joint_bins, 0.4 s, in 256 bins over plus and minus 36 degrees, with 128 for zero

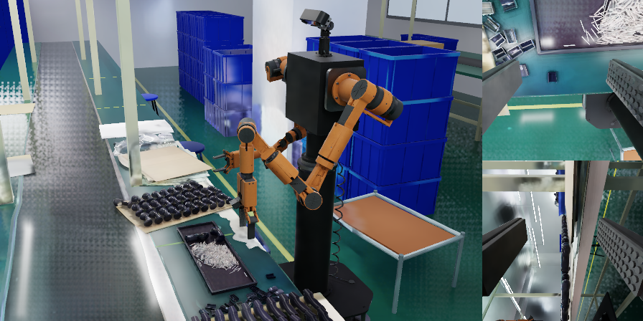R joints 80 -79 -17 -43 101 97 -39, 268 -592 30, 96 27 0, 0 0 -100, 63. L joints -120 -89 105 -109 -14 138 -20, 455 384 169, -1 -2 -100, -4 -100 2, 73. Camera 940 1679 915, -32 -88 -34, -94 34 0

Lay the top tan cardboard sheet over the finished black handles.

130 128 128 130 127 128 127 63 128 128 128 128 128 128 128 255
